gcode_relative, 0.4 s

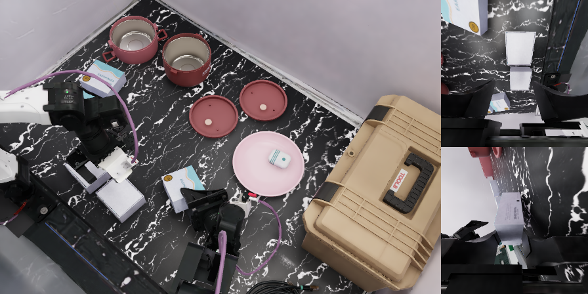R 259 -61 54, 42 82 -39, -18 -34 -92, 46. L 177 134 141, -4 -32 -95, -100 9 1, 91. Camera -17 -356 1131, 37 27 -89, 63 -77 3

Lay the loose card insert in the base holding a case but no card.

T1 G91 G1 X-0.4 Y0.0 Z-9.3 A0.2 B0.1 C0.2 S40.5
T2 G91 G1 X0.0 Y0.0 Z0.0 A0.0 B0.0 C0.0 S92.2
